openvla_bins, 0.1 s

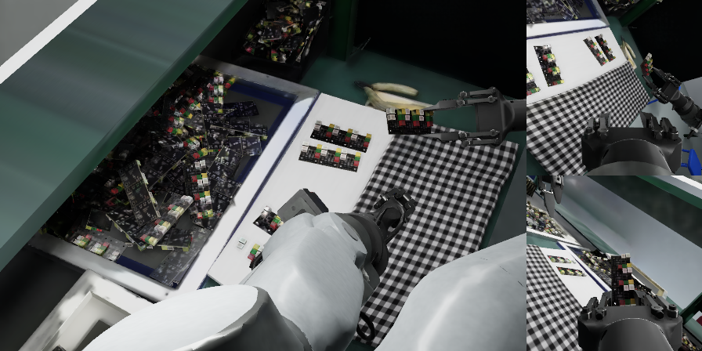R 258 -84 1041, -98 6 17, -6 -100 4, 39. L 172 50 880, 41 -14 90, 63 -67 -39, 53. Camera 889, 0 -64 -77

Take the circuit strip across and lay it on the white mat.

125 125 135 119 138 131 0 124 131 129 129 118 132 153
